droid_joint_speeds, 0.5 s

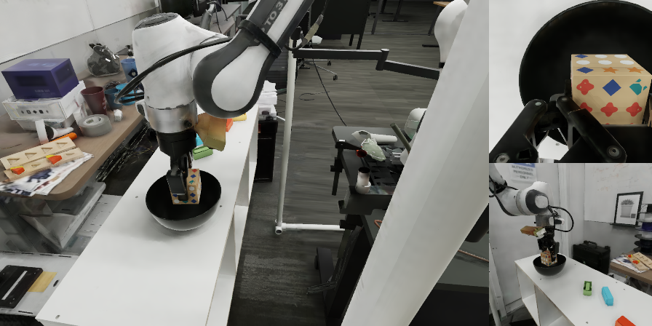R joints 17 36 2 -104 -4 140 14, 612 216 79, 0 -1 -100, -14 99 -1, 59. Camera 417 652 497, 11 -79 -60, -99 -14 0

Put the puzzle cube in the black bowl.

[0.01, 0.00, -0.01, 0.00, 0.01, 0.00, -0.01, 0.79]
